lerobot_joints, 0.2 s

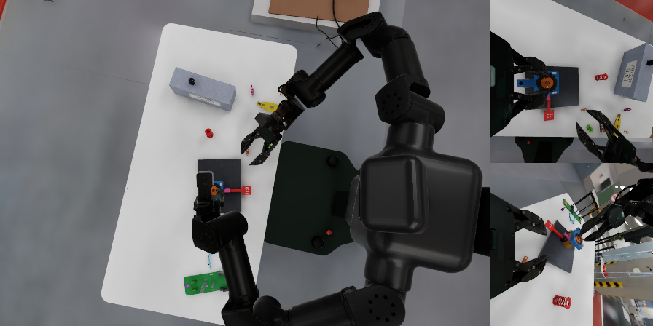R joints -27 -68 68 -116 -66 4 3, 384 -78 76, 46 75 -47, 71 -63 -30, 56. L joints -67 35 -70 -104 21 73 -50, 479 71 117, 7 -33 -94, -97 -23 0, 31. Camera 368 57 1193, 2 -11 -99, -98 -22 1
{"right_j1.pos": -27.2, "right_j2.pos": -67.7, "right_j3.pos": 67.8, "right_j4.pos": -116.4, "right_j5.pos": -65.5, "right_j6.pos": 4.3, "right_j7.pos": 2.9, "right_grip.pos": 59, "left_j1.pos": -67.5, "left_j2.pos": 35.2, "left_j3.pos": -70.1, "left_j4.pos": -104.0, "left_j5.pos": 21.3, "left_j6.pos": 72.6, "left_j7.pos": -50.4, "left_grip.pos": 33}

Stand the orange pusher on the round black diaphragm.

{"right_j1.pos": -27.2, "right_j2.pos": -67.7, "right_j3.pos": 67.8, "right_j4.pos": -116.4, "right_j5.pos": -65.5, "right_j6.pos": 4.3, "right_j7.pos": 2.9, "right_grip.pos": 59, "left_j1.pos": -66.5, "left_j2.pos": 35.0, "left_j3.pos": -69.8, "left_j4.pos": -103.7, "left_j5.pos": 21.3, "left_j6.pos": 72.6, "left_j7.pos": -49.5, "left_grip.pos": 0}
